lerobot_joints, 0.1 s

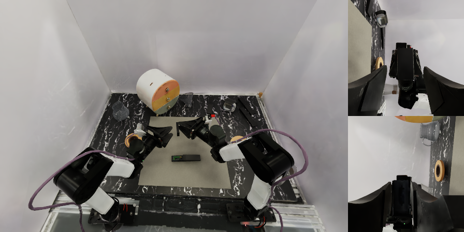R joints 28 106 37 69 -17 91, 367 -14 180, 70 71 1, 0 1 -100, 33. L joints -32 94 23 72 3 -90, 329 49 181, 82 -57 1, -1 0 100, 60. Camera -81 8 817, 62 2 -78, -1 -100 -3
{"right_j1.pos": 28.2, "right_j2.pos": 105.6, "right_j3.pos": 36.9, "right_j4.pos": 69.3, "right_j5.pos": -17.0, "right_j6.pos": 90.7, "right_grip.pos": 37, "left_j1.pos": -31.7, "left_j2.pos": 94.4, "left_j3.pos": 22.6, "left_j4.pos": 72.3, "left_j5.pos": 3.0, "left_j6.pos": -90.0, "left_grip.pos": 68}

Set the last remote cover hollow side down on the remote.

{"right_j1.pos": 28.2, "right_j2.pos": 105.6, "right_j3.pos": 36.9, "right_j4.pos": 69.3, "right_j5.pos": -17.1, "right_j6.pos": 90.7, "right_grip.pos": 20, "left_j1.pos": -35.8, "left_j2.pos": 96.6, "left_j3.pos": 24.9, "left_j4.pos": 71.8, "left_j5.pos": -0.9, "left_j6.pos": -89.9, "left_grip.pos": 68}
